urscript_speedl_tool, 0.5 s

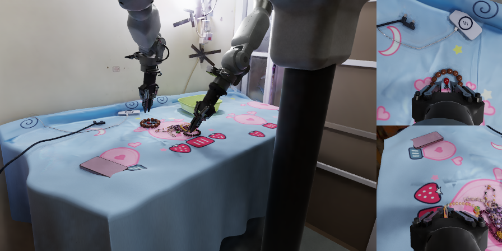R 12 350 890, -53 80 -29, -48 0 88, 9. L -178 325 1063, -15 98 10, 55 0 84, 22. Camera 391, 0 35 94, 100 0 0

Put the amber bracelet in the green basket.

speedl(in_tool([-0.013, 0.039, -0.037, -0.01, -0.01, 0.08]), a=5) # right
rq_move(255) # right
speedl(in_tool([0.000, 0.000, 0.000, 0.00, 0.00, 0.00]), a=5) # left
rq_move(195) # left
